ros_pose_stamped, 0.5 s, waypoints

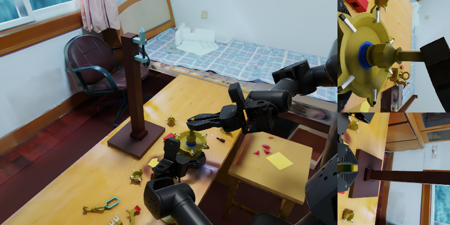R 458 -27 180, 88 22 -42, 24 -97 0, 12. L 453 -41 33, 7 -94 -35, -100 -9 2, 91. Camera 149 592 760, 43 -66 -61, -84 -55 0
right_pose: {position: {x: 0.4576, y: -0.0273, z: 0.1803}, orientation: {x: -0.836, y: -0.104, z: -0.534, w: 0.066}}
right_gripper: {position: 0.0122}
left_pose: {position: {x: 0.4530, y: -0.0411, z: 0.0328}, orientation: {x: 0.609, y: -0.550, z: 0.416, w: 0.393}}
left_gripper: {position: 0.0912}

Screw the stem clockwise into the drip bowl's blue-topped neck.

right_pose: {position: {x: 0.4570, y: -0.0272, z: 0.1792}, orientation: {x: -0.838, y: -0.103, z: -0.531, w: 0.067}}
right_gripper: {position: 0.0307}
left_pose: {position: {x: 0.4530, y: -0.0411, z: 0.0328}, orientation: {x: 0.609, y: -0.550, z: 0.416, w: 0.392}}
left_gripper: {position: 0.0502}
